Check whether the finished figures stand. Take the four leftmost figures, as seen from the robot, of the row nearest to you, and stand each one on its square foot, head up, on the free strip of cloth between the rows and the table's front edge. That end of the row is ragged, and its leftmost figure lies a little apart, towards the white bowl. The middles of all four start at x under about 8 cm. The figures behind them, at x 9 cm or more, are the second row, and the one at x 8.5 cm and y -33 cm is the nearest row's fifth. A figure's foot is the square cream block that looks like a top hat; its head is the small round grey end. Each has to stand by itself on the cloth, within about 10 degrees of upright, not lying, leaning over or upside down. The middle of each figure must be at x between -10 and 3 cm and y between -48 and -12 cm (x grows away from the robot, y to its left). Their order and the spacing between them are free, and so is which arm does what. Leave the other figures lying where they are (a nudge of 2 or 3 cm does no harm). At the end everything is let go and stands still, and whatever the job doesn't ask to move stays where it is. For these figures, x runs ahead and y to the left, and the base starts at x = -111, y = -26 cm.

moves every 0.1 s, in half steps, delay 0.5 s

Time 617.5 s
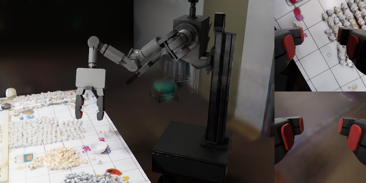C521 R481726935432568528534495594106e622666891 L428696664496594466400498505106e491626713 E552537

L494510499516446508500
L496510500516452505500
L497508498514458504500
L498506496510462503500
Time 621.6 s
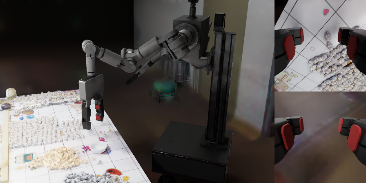C521 R480726935432568528534495594106e622666891 L434706670499600499449499414106e488626701 E552537

L484524481500488500479
L488520486500490500483
L492514490500492500488
L496508495500496500494
L498506499500500500479
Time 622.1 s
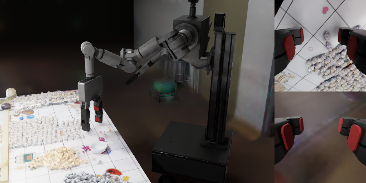C521 R481726935432568528534495594106e622666891 L432710669500600498453499412083e487626699 E552537

L499506502502500501483
L500506500500500500487
L498506499500500500487
L498506499500500500481
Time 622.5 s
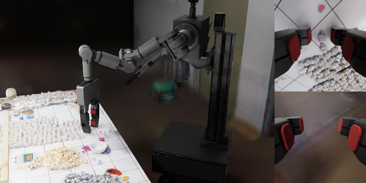C521 R480726935432568528534495594106e622666891 L430713666500600498458498409041e487625697 E552537

L500504500
hold
L500490500e499502490
L500480500e497498489
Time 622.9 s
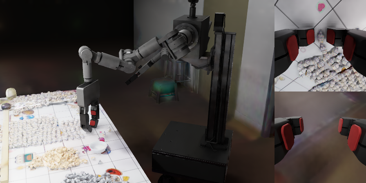C521 R480726935432568528534495594106e622666891 L430714666500600499458499409007e487626697 E552537

L500470500
L500464500
L497478501
L500494500
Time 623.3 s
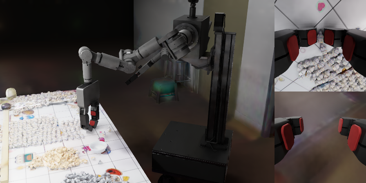C521 R480726935432568528534495594106e622666891 L430715667500600499458499409003e487626697 E552537

hold
hold
hold
hold
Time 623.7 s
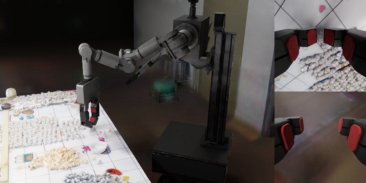C521 R480726935432568528534495594106e622666891 L430709667500600500458500409003e486625696 E552537

L500498500497506501498
L500498500494512499498
L499496502487524499498
L499494502479532499498
L503494507473544498498
L502492508471552498498
L501490517464558497498
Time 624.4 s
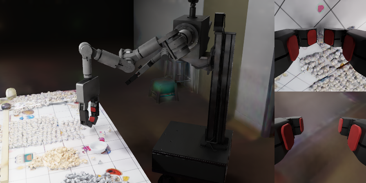C521 R480726935432568528534495594106e622666891 L430708666500600497454497411003e487625697 E552537

L501488522459564498498
L504490535456570499498
L506490541453572500498
L506488553450572502498e591584492
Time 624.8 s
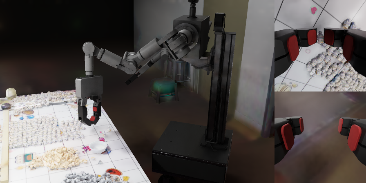C521 R480726935432568528534495594106e622666891 L430707667497598479429483432003e492632704 E552537

L506490560447574503498e592580467
L507494570444572504498
L506494576444568508498
L503496581445566514498
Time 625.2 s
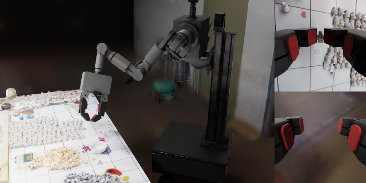C521 R481726935432568528534495594106e622666891 L429703674479586453406469485003e507646711 E552537

L503498581446562516498e560534427
L504504579449556518498e549524434
L502506574453552521498
L500508563459546522498
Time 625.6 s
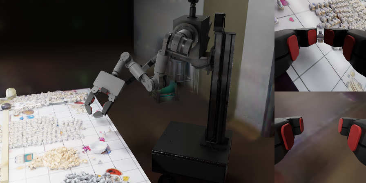C521 R481726935432568529534495594106e622666891 L429701691446562443417471548003e525661705 E552537

L503516553463538522498e544508461
L501518540472532520498e545506476
L503520534479528520498
L501516522487520518498
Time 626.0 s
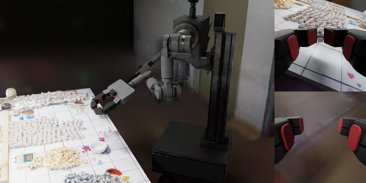C521 R481726936432568529535495594106e623666891 L429701708416531455450489586003e538668693 E552537

L500514512493514512498
L500510504496506507498e523502504
L499506502e528502508
L499504502
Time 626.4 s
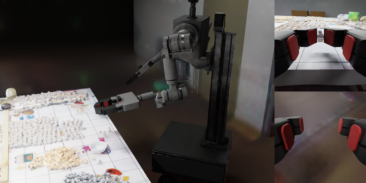C521 R481726936432568529535495594106e623666891 L430706717404508473473503596003e544669686 E552537

hold
hold
hold
hold
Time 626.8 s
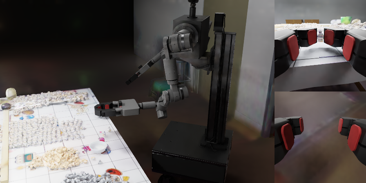C521 R481726936432568529535495594106e623666891 L429707718402501478478506597003e546669686 E552537

L502502501
L502506501
L500506500
L500504500
L500506500e512500503
L500506500e513500501
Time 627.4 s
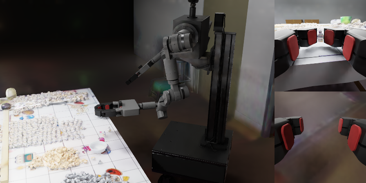C521 R481726936432568529535495594106e623666891 L430708719402501479479506598003e547669687 E552537

L501506503
L499508502
L500504500
L500500500
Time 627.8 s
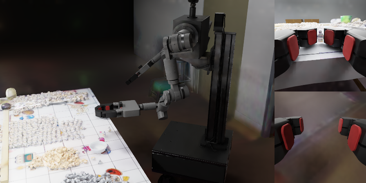C521 R481726936432568529535495594106e623666891 L429709718402501478478506597003e548669688 E552537

hold
hold
hold
L500500500500500500525
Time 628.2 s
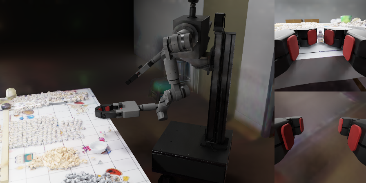C521 R481726936432568529535495594106e623666891 L430710719402501479479506598003e548670689 E552537

L500500500500500500525
L502498501500500500540
L502496501500500500540
L509494501500500500538
L512490503500500500540
L515482502500500500528
L519474504500500500528
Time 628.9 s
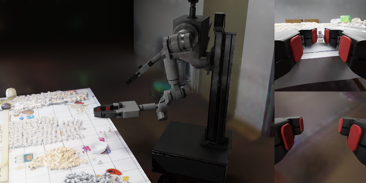C521 R481726936432568529535495594106e623666891 L430710719402501479479506598050e549670689 E552537

L513466501502496497500
L507460497506494494500
L502458489513486489500
L499456483519480484500e529500525
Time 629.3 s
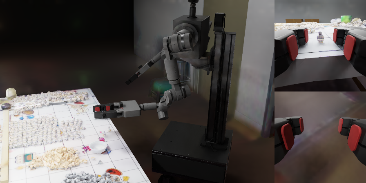C521 R481726936432568529535495594106e623666891 L432708719402501478478505597105e550670688 E552537

L497460475527472482500e524498549
L496464467533466480500
L493472458539460477500
L489478452547454477500
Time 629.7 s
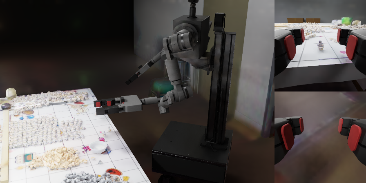C521 R481726935432568529535495594106e623666891 L433700718404507473473502596106e553670688 E552537

L486486445550446479500e400464603
L482492440554442481500e368448591
L482498438556436485500
L481504439557432487500
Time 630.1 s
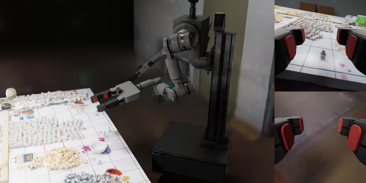C521 R481726935432568528534495594106e622666891 L432692711416530455449486585106e552668701 E552537

L480512444557430490500e351404522
L479514445556428492500e350400482
L480518451554428495500
L482518456552428499500
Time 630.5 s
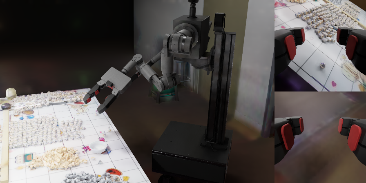C521 R481726935432568528534495594106e623666891 L429690696446561442416469545106e531657719 E552537

L484518465548432501500
L487520471546432502500
L490520478539438500500e443440424
L492516486535446500500e459456424
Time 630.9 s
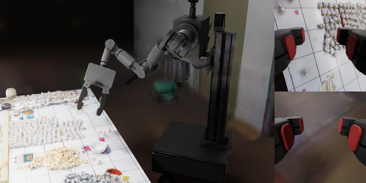C521 R481726936432568529535495594106e623666891 L425695684480586453407468481106e503637721 E552537

L493512489530454501500
L497512493524462503500
L498508499515474502500
L500506500509484501500
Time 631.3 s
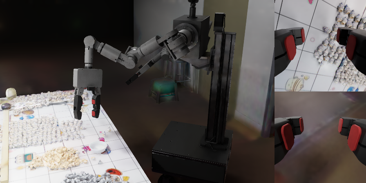C521 R481726936432568529535495594106e623666891 L423700677498598479430483430106e487622710 E552537

L500502500504494500500
hold
hold
hold
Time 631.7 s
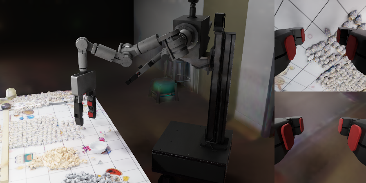C521 R481726936432568529535495594106e623666891 L423703674500600496453497412106e482616700 E552537

L507506509502506501500
L515512518502512501500
L514514515500512500500
L512516512501510498500
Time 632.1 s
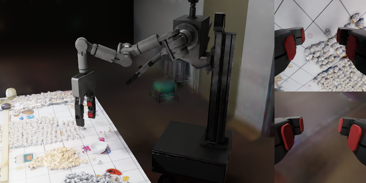C521 R481726936432568529535495594106e623666891 L423703675500600499456499410106e483617699 E552537

L507520509
L502522504
L503514502
L505504508e507516500
L512500514e510518506
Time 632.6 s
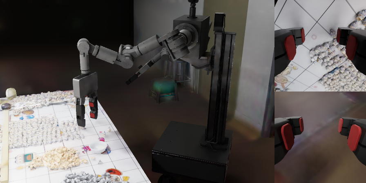C521 R481726936432568529535495594106e623666891 L425706678500600500448500414106e484620701 E552537

L519500523
L521500527
L523500528
L519500523
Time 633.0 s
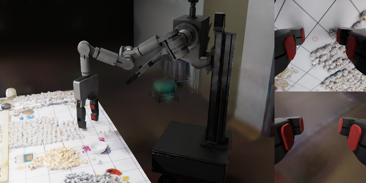C521 R481726936432568529535495594106e623666891 L426709679500600500448500415106e486622702 E552537

L516500519
L510490511
L503482502
L498484492
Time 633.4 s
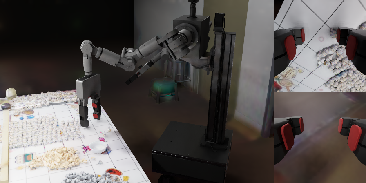C521 R481726935432568529535495594106e623666891 L430709685500600501448500415106e488625705 E552537

L492488481
L489496472
L485500467
L491500480
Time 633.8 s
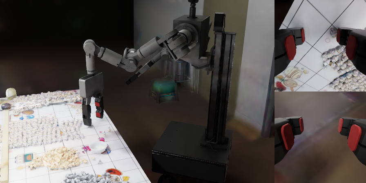C521 R481726935432568529535495594106e623666891 L432708687501600501448501415106e489626707 E552537

L497498493
L500500500
hold
hold
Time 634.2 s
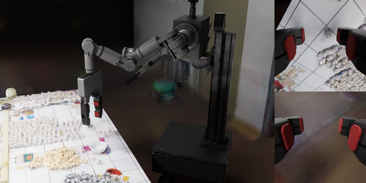C521 R481726936432568529535495594106e623666891 L430706681500600500448500414106e487625705 E552537

L500500500500490500500
L501502498500480500500
L503502499497470501500
L503502499497462501500
L501512498500470500500
L501520494500478500500
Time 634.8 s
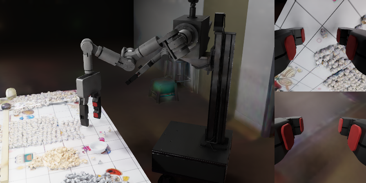C521 R481726935432568529534495594106e622666891 L430706681500600500451500413106e487624703 E552537

L499522490500488500483e503496514
L499524490500496500483e502494513
L499518495500500500479
L498512496500500500485
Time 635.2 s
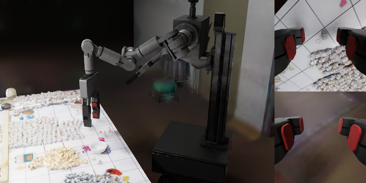C521 R481726935432568528534495594106e622666891 L430708681500600499472499404106e487624706 E552537

L499510497500500500493
L501508498500500500483
L500506500500500500474e501492514
L500504500500500500482e500490516
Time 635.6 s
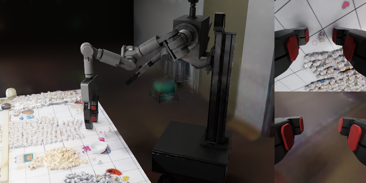C521 R481726935432568528534495594106e622666891 L430712679500600499478499403047e488624707 E552537

L500506500499500502488
L500508500500500500480
L500506500
hold
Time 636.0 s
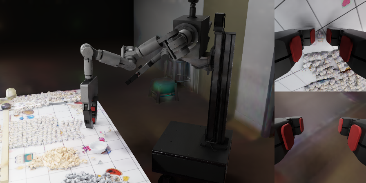C521 R481726935432568528534495594106e622666891 L429714678500600500478499402026e488624707 E552537

L500490500
L500480500
L500470500e496480511
L501464498e493478512
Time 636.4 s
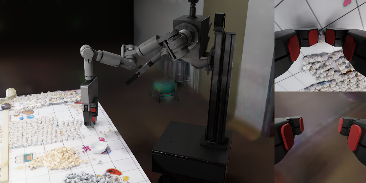C521 R481726935432568528534495594106e622666891 L430715678500600499477499403003e488623708 E552537

L500476500
L500494500
hold
hold
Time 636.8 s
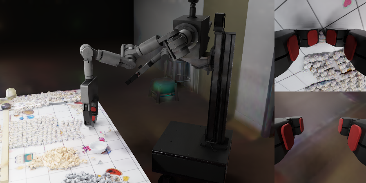C521 R481726935432568528534495594106e622666891 L430712678500600499477500403003e487622708 E552537

L502500501496506500498
L502498501493512500498
L501496503487522499498
L500494500480532498498
